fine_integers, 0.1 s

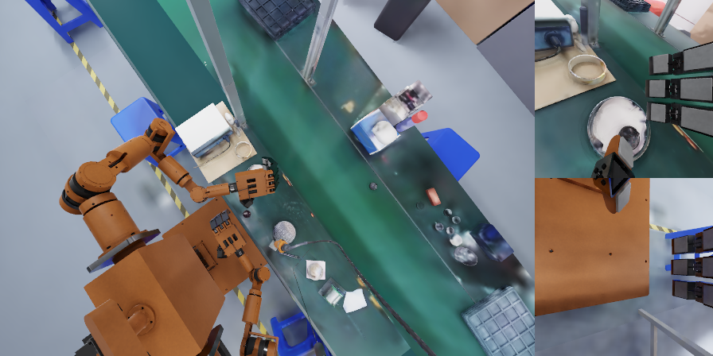R 87 44 -167, -16 -9 -98, -77 -61 19, 91, tips -130 -40 142, -196 -142 126, -175 -174 122, -148 -199 110. L 435 173 71, 0 52 -86, 93 32 19, 53, tips -132 59 129, -147 118 129, -121 145 128, -98 170 116. Camera 424 53 1168, 5 8 -100, 81 -58 -1
8745,4410,-16693,26798,-13040,-1592,9150,-13021,-3999,14157,-19556,-14206,12570,-17465,-17416,12242,-14761,-19912,11012,43469,17268,7148,-15516,-22889,-6327,5291,-13231,5913,12936,-14663,11842,12865,-12147,14480,12774,-9767,17041,11610

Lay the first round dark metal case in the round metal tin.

8754,4408,-16694,26817,-13035,-1586,9138,-13022,-4004,14153,-19537,-14193,12580,-17541,-17469,12199,-14792,-19936,10994,39386,14338,8011,-15903,-22873,-6006,5239,-13240,5993,12868,-14690,11867,12866,-12143,14473,12759,-9741,17012,11600
